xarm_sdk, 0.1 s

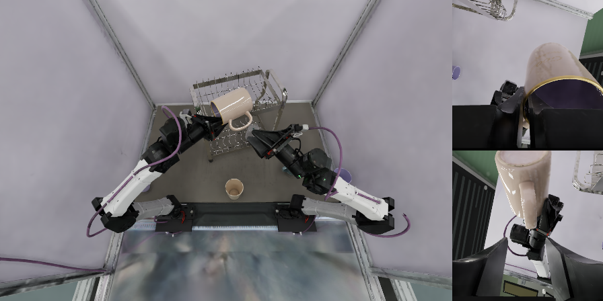R 154 -64 485, 71 66 26, 19 17 -97, 54. L 228 29 478, 71 -69 -8, 24 13 96, 6. Camera -167 12 965, 49 3 -87, 0 -100 -3
right.set_servo_cartesian([153.8, -64.4, 485.1, -75.0, -0.1, -47.2])
right.set_gripper_position(496)
left.set_servo_cartesian([228.3, 29.4, 478.1, 95.0, 15.3, 47.1])
left.set_gripper_position(56)

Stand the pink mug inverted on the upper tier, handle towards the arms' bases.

right.set_servo_cartesian([157.3, -56.0, 491.9, -70.5, -6.2, -41.9])
right.set_gripper_position(509)
left.set_servo_cartesian([228.5, 29.2, 477.8, 95.0, 15.2, 47.1])
left.set_gripper_position(0)
